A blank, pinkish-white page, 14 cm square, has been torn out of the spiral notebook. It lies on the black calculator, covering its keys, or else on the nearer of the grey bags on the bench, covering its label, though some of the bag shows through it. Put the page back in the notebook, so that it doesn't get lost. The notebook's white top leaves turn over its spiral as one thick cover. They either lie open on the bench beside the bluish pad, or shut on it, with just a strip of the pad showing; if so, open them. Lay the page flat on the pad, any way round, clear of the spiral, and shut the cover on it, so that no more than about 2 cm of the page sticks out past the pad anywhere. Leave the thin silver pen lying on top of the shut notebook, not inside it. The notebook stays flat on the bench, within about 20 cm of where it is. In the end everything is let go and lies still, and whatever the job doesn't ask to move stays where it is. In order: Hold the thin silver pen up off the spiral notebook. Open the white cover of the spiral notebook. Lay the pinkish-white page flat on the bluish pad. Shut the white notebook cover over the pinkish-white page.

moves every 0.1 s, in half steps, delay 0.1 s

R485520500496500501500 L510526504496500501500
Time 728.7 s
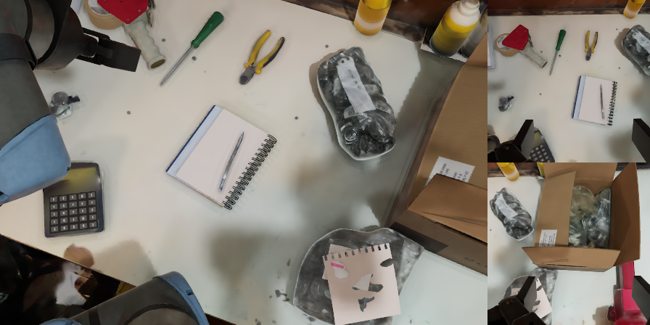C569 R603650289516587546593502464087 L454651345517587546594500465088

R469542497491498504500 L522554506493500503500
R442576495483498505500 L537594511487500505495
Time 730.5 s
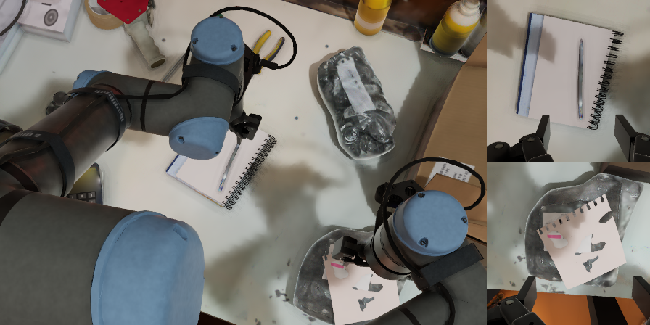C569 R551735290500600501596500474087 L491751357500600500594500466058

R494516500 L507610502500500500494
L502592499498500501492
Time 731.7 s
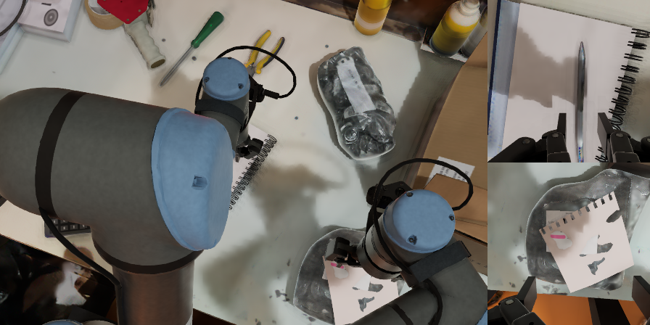C569 R551736290500600500597500474087 L492773357500600499594500466022

L501536502
L500528500
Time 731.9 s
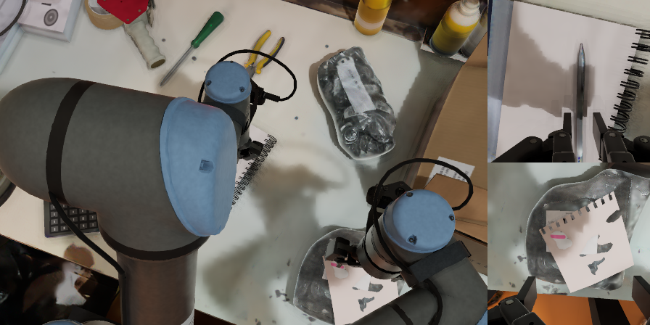C569 R551736290500600500597500474087 L492777358500600500594500466022

L500522500
L500512500500500500478
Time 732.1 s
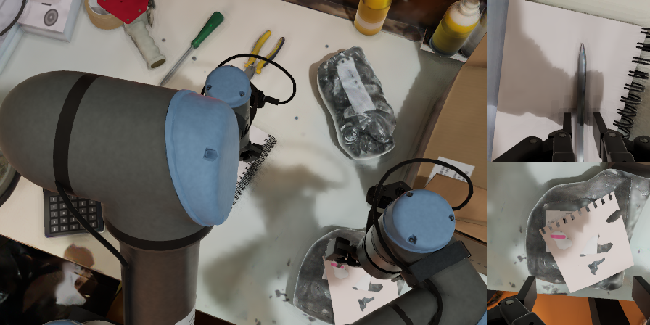C569 R551736290500600500597500474087 L492779358500600500594500466022

L500508500500500500478
L500502500500500500481
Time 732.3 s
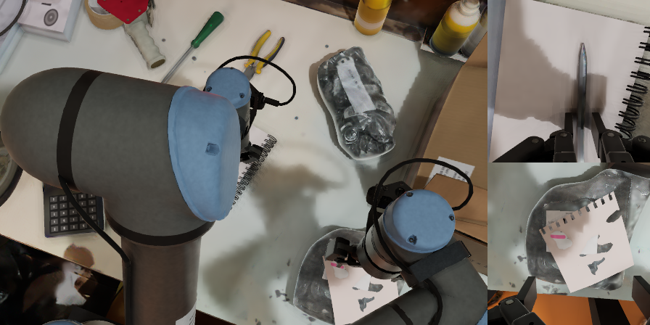C569 R551736290500600500597500474087 L492780358500600500594500466005

hold
hold
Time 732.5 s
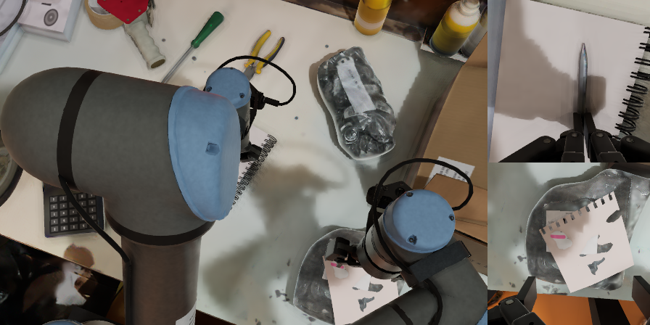C569 R551736290500600500597500474087 L492779358500600500594500466005

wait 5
L500482500
L500460500
L494438502
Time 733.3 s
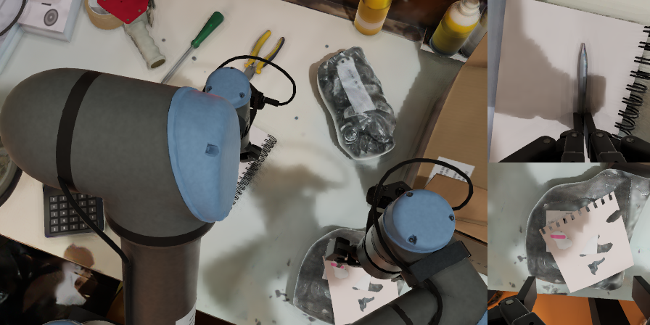C569 R551736290500600500597500474087 L492775357500600500594500465005

L491434504
L470414505
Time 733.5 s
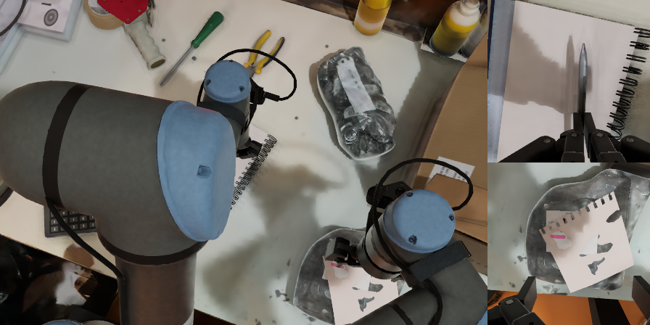C569 R551736290500600500597500474087 L492771358500600500594500465005

L456398509
R481502516500504500500 L425388512
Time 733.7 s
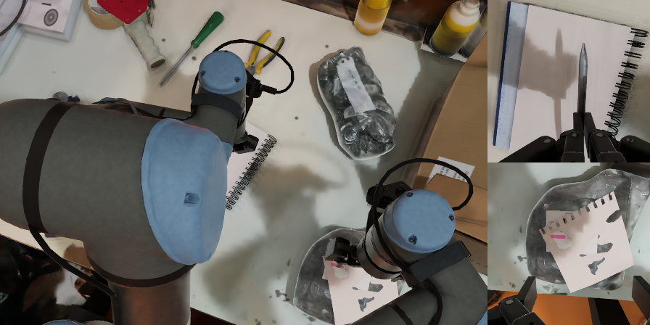C569 R551736290500600500597500474087 L488762358500600500594500465005

R462506534500506500500 L407396515
R431510560500510500500 L383412519500502500496
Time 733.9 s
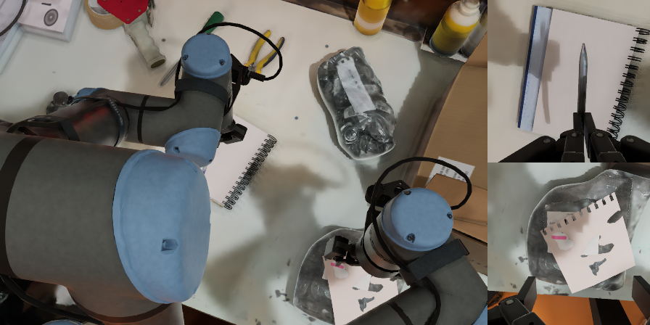C569 R546737294500600500596500471087 L477750360500600500594500465005

R417512574500510500500 L374428518500504500496
R406514584500512500500 L365442519500506500496
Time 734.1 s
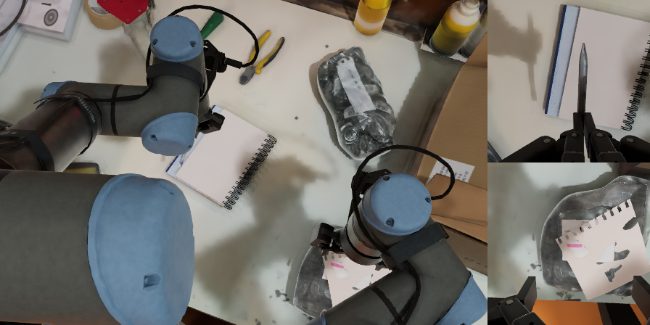C569 R538738301500600500595500468087 L465744361500600499593500464005

R407516586500512500500 L364446520
R412520587500514500500 L362450520500506500496
